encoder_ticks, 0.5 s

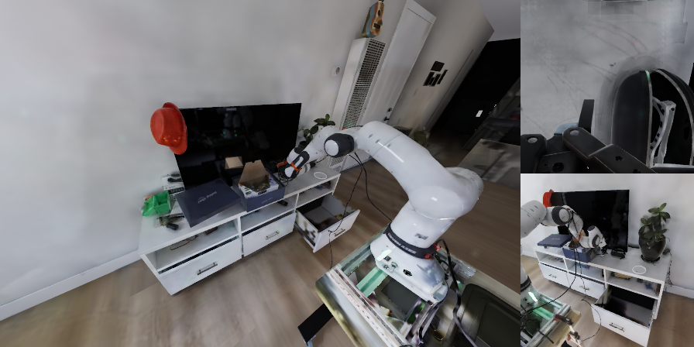R joints 2 67 -10 -79 -2 179 95, 815 -80 567, 53 -12 -84, 85 1 53, 87. Camera -24 638 1242, 73 -42 -54, -49 -87 2
2068,2811,1939,1144,2025,4085,3124,87

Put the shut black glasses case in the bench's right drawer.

2005,2955,1998,1355,2014,4046,3074,87
